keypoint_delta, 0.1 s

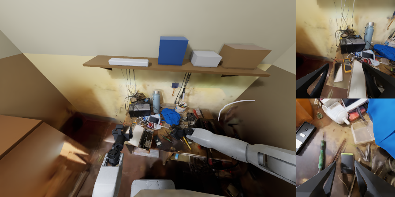R 257 869 363, -48 82 31, 61 6 79, 49. L -177 605 298, 2 34 94, 100 0 -2, 89. Base. Camera 895, 0 70 72, 100 0 0

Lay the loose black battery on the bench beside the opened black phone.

R499505500500499501500499501 L500500500 B500500500
